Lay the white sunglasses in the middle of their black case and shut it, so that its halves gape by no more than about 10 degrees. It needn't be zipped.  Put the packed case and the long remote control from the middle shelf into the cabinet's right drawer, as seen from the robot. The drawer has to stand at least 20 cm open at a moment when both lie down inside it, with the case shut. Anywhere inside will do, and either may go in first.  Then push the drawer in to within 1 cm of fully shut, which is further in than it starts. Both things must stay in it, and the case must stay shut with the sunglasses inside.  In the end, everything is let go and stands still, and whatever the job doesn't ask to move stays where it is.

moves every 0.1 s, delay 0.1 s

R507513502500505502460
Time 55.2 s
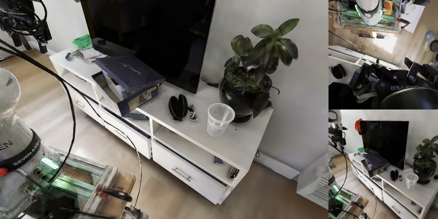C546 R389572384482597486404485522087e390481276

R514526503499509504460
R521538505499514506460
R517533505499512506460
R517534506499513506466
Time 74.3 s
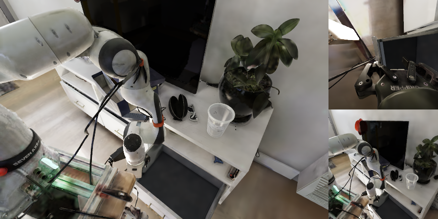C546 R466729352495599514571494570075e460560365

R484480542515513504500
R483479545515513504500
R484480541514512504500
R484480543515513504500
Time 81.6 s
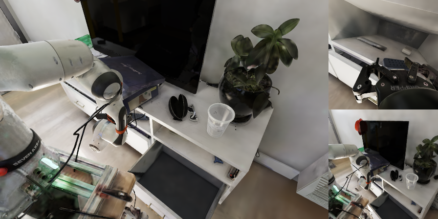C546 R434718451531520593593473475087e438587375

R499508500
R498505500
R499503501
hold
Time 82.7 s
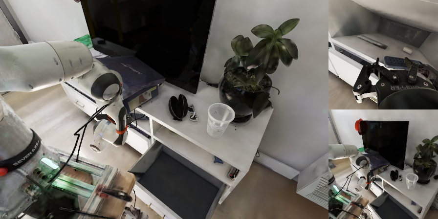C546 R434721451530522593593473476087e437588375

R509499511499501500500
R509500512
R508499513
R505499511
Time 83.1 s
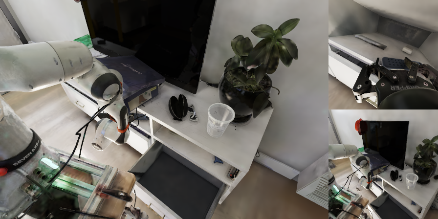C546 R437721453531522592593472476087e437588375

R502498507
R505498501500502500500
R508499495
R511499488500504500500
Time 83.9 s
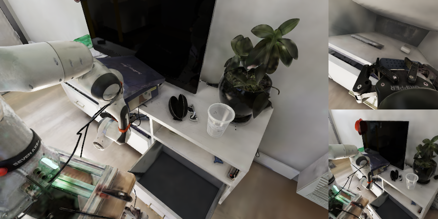C546 R441722453534523591592473473087e438588375

R514498467499509500500
R513498467499509500500
R512498468499508499500
R513498468498508499500
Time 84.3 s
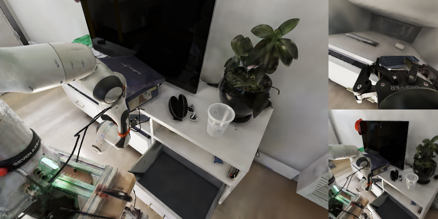C546 R444722445539524589591475467087e441588372

R513496469499508499500
R514494471500508500500
R514493473500509500500
R515493474500509502500e525498477
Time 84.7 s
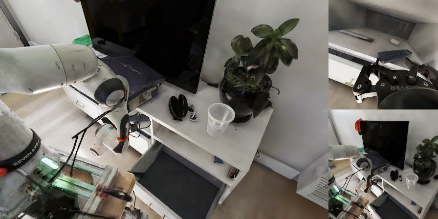C546 R448724438544526586589476461087e444589370

R516493475500509503500e528498473
R517493476500509504500
R516493477500508505500
R514493479500507505500e530498466
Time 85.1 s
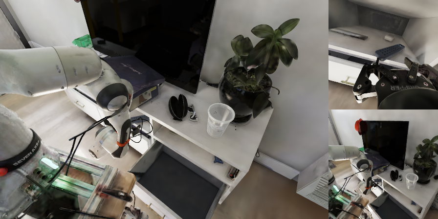C546 R453724430550528582586479454087e449589365

R511493481500507506500e530497464
R511493482501507506500
R510493484500506505500
R507493488500504504500e521498470
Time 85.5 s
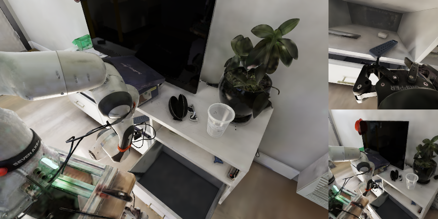C546 R458725424555532577584484447087e455588358

R501493494500502503500e516498476
R501492497501502503500
R502492496
R501492496500502502500
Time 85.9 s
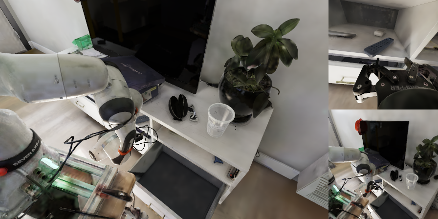C546 R460725421556534575582487445087e458588353

R501492496e513498478
R502492495500502503500e514498476
R502491497
R501491499
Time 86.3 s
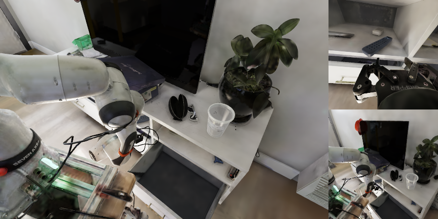C546 R461726419557536574581489443087e460588351

R498490501
R496490504
R496490504
R496490504
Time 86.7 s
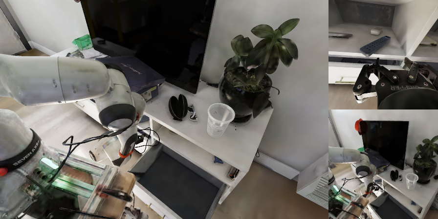C546 R462726418557537573581490442087e461588348

R498491503
R500494501
R501496500
R500498500
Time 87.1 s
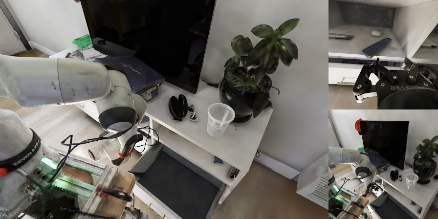C546 R461724419557536574581490442087e462588347

hold
hold
hold
hold
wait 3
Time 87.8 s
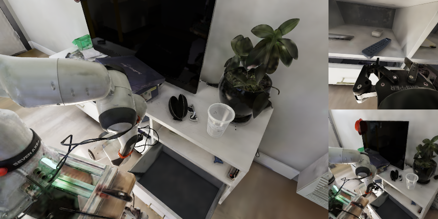C546 R461723419557536574581490442087e463588346

hold
R486501507501497501500
R473501513502495502500
R465501522503494503500
R462501528503493503500
R469501531503495503500
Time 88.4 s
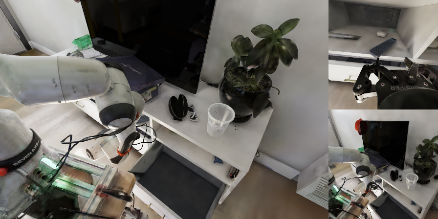C546 R453723423552537577584491447087e461588350

R477501534503496502500
R494501531502499502500
R506503527
R516504522
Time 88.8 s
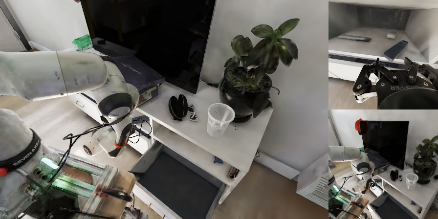C546 R445723432547536581588494452087e456587358

R521505519
R522506518
R521506518
R515506513
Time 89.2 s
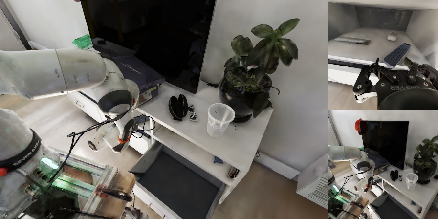C546 R449722438546536581588494453087e455586360

R510506508
R510507499501504502500
R513507493500505502500
R516507489500506502500e505506489
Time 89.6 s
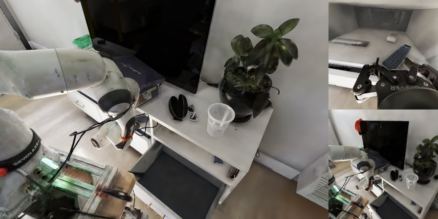C546 R452722441547536581587494452087e455586361

R518507485500506502500e507506486
R519506482501507503500
R518506480501507503500
R515506479501507503500
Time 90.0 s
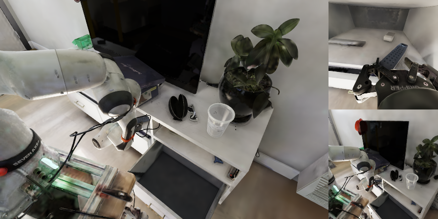C546 R456723439549537579586495449087e456586359

R513506478501506503500
R512505478501506503500
R511504479502505502500e509506481
R510503481502505502500e509506481
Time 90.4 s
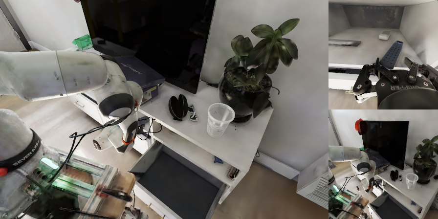C546 R459724434552538577584497445087e458586357

R507502485502504501500
R506502486502504501500
R505501487502503501500
R505501487502503501500
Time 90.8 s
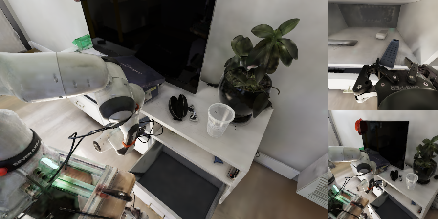C546 R461724431553539575582498443087e459586354

R506501487503503501500
R505501489503503501500
R504500491503503500500
R503500492502502500500
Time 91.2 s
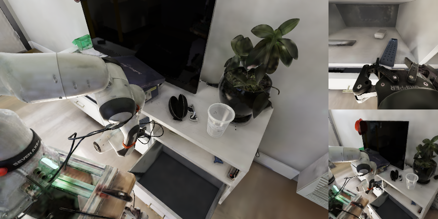C546 R462725430554539575582499442087e460586353

R502500493502502500500
R502500494502502500500
R502500494502502500500
R501499494502502500500
R501500495
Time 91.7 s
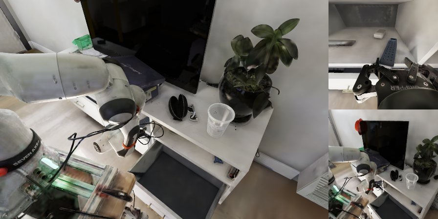C546 R462725429554539575581499442087e460586352

R500500497
hold
hold
R500499502
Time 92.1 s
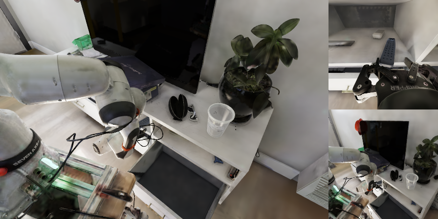C546 R463725427555538574580500440087e461587351

R500499503
R500499503
R500500503
R500500502
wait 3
R499500500500499500460
R498500498500499500460
R498500498500500500460
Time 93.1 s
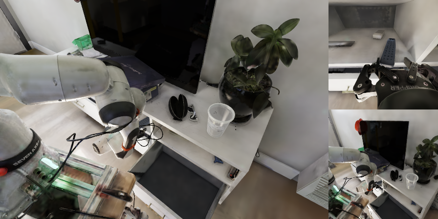C546 R463724427555538574580500440084e461587351

R498501497500500500460
R498501497500500500460
R498501497500500500460
R499501497500500500460
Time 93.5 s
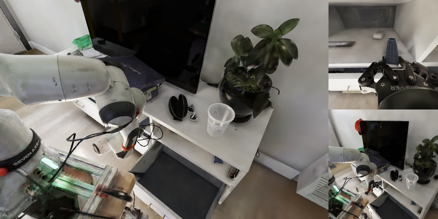C546 R462724428555538575580500441052e461587351

R499501497500500500460
R499501497500500500460
R499501497
R499501497
R499501498
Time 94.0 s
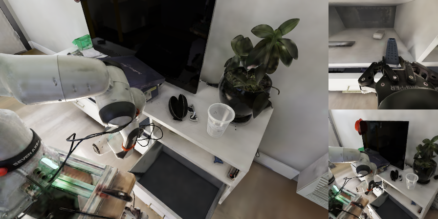C546 R462724427555538575580500440052e461587351

hold
hold
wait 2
R492495495501498499490
R485490490502497498490
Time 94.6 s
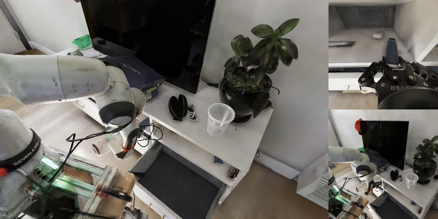C546 R462724427555537575580500441052e461587351

R472481487504491495490
R463472488507487493490
R472469484501483494490
R486468480494482496490
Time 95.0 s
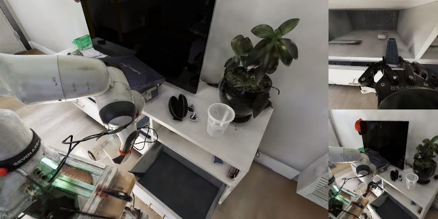C546 R455722423551533579584500446052e461587350

R503467477487481498490
R515464475482480499490
R518463474479479501490
R517462472478479501490e515412509
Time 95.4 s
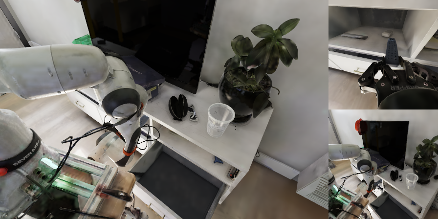C546 R452719415539538584591496459052e464579351

R514463470478479502490e508415510
R511464469478480502490
R510466467478481503490
R509467467478481503490
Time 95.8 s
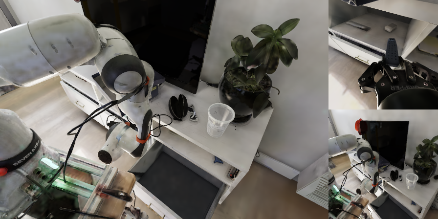C546 R459712404521559578598490481052e468557353

R509468468478481503490
R510468468478481503490
R512471466478482503490
R513473464478484502490
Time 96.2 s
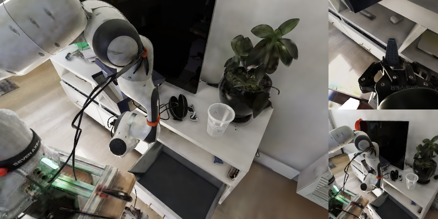C546 R463706394505575566600491502052e466542356

R515480460477488502490
R515486456477491502490
R511490466482494501490
R512496465483497501490
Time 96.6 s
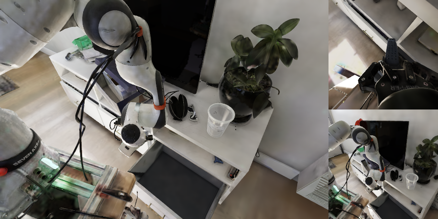C546 R468702382496588548599496515052e463534358

R515501463482499500490
R516503464482500500490
R519506462481500500490
R519509461480500500490
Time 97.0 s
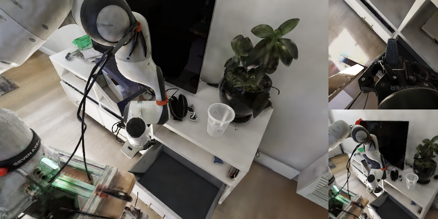C546 R471703372495594535599499516052e462532359

R518511463481500500490e499515508
R519515462481500499490e501521506
R519518460480500499490
R516517467483499499490
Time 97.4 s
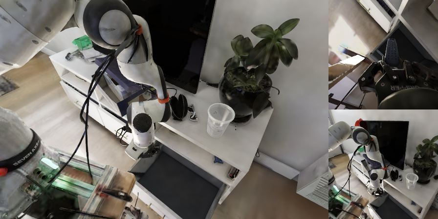C546 R477705359495599515599503515052e462536360

R515525475485496499490
R514532482487494499490
R513542493491490499490
R511549501494487499490
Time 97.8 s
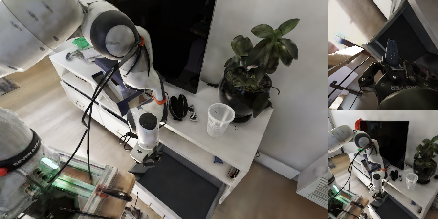C546 R481711351494600500598506519052e462543362

R508542505497489499490e492544513
R509544508497487499490
R510545511498485499490
R509540512499487499490
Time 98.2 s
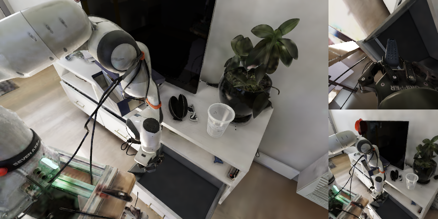C546 R482723351494600496595507530052e461555365

R508543513500486499490
R508547513500485500490
R509542511501487500490
R509544510500487500490
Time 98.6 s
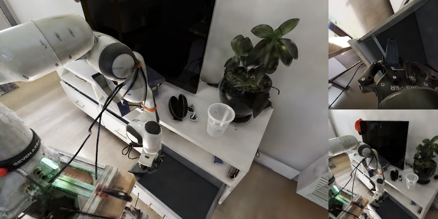C546 R483734355494600494590508543052e456566369

R508543511500487500490
R508542511500487500490
R506532509501491500490
R506528508501492500490e492530493
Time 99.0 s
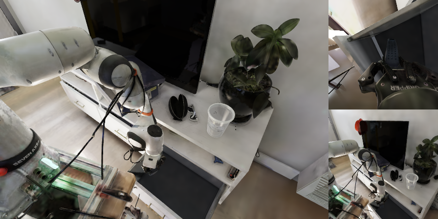C546 R485743357494600493585509552052e452576370

R506525507501493500490
R506522507501493500490
R505520506501494500490
R504518505501495500490
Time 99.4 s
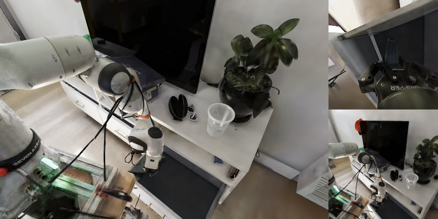C546 R486750359495600492580509559052e449583369

R503517505501496500490
R503516505501496500490
R503515505501496500490
R503514504501497500490
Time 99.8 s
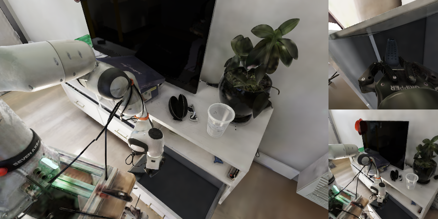C546 R486754360495599491577510563052e448587368

R504511503
R504507502503501499490
R504503502503501499490
R503501505503501499490
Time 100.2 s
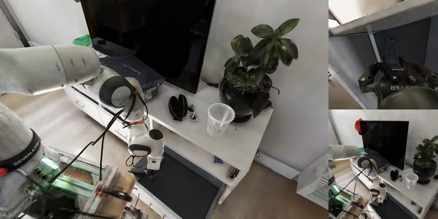C546 R486756360495599490575511565052e451589363

R502500507503501499490
R501500507
R502500505
R502500502
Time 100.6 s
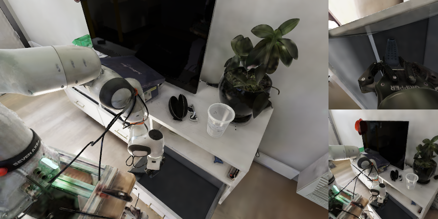C546 R486757361495600491576509565052e452589362

R503500500
hold
hold
hold
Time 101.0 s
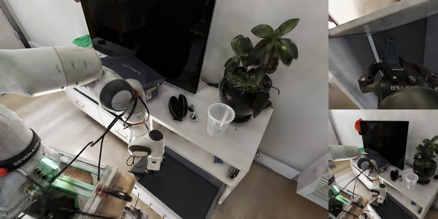C546 R487757361496600492577508564052e453589361

hold
R499500500500499501518
R499500500500499501518
R499500499500499501518
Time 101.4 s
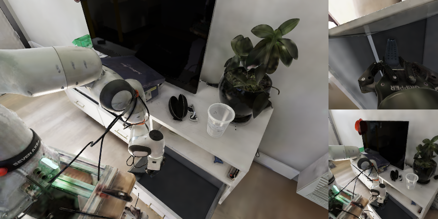C546 R487757361496600493576508564052e453589361

R499500499500500500513
hold
hold
hold
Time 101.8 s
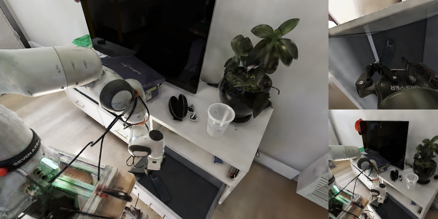C546 R487757361496600493576508565070e453589361

hold
hold
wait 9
R501476498498500503474
R501453496497499505474
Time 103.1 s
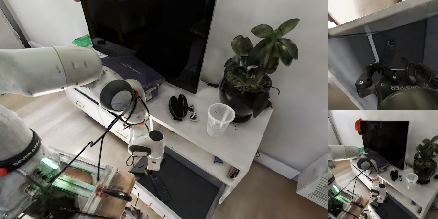C546 R487757361495600493576508564069e454587361

R501431495496499508477
R500415494495498510486
R496430494495499509494
R492426492495499510500
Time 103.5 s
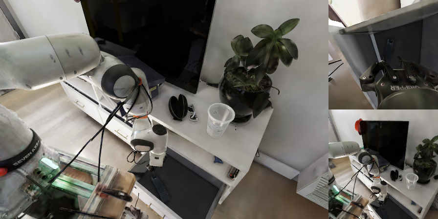C546 R489746360493599491575511565044e457578363

R489425490494499510500
R491419490494499510500
R495414493494500509500
R503412501495502506500
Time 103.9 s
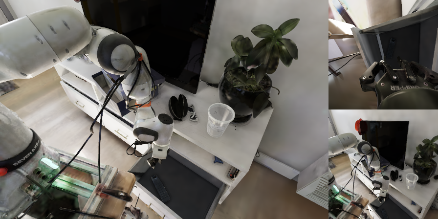C546 R490725359485598487573520565044e458557368

R509413507496505504500
R516417514496508501500
R521421519497510499500
R525424522497511498500e476443504
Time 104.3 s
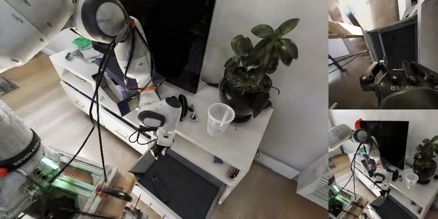C546 R495704362483597486575522562044e454539371

R526426523498512497500
R528427522497512497500
R528428522497512496500
R529429522497512496500
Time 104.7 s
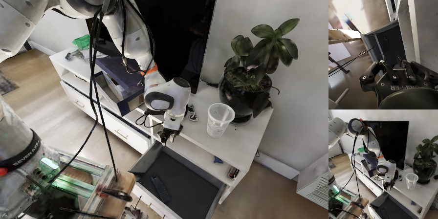C546 R504687369485598488581519556044e449526372

R529431524497512496500
R532438528498514497500
R535445532499516497500
R536459534500517498500
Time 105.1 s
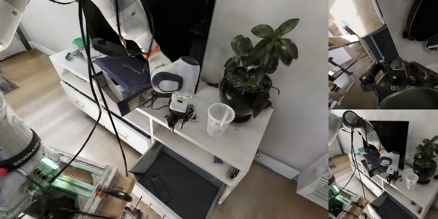C546 R516666378490599490588514545044e443516371

R536470533501518498500
R533480530500517499500
R533488532501517499500
R535494533501518499500
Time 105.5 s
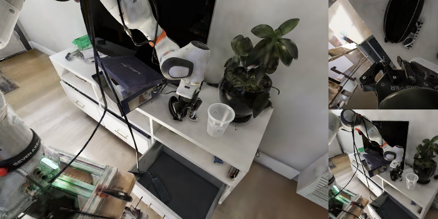C546 R525656388492600495595509531044e443515370

R536498532502518500500
R529501525501514500500
R526502522501512500500
R522502521500511501500
